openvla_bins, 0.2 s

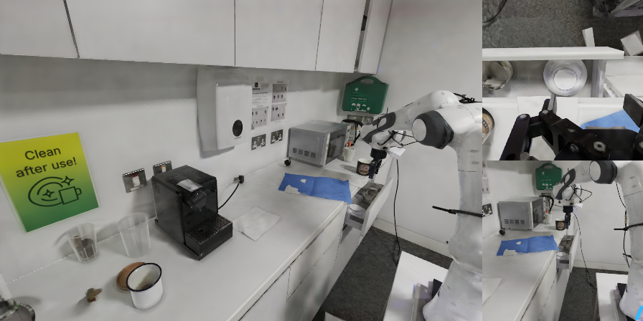R 730 88 1190, 0 93 36, -69 26 -67, 88. Camera 602, 0 -93 -36

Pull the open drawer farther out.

128 130 130 128 128 128 254
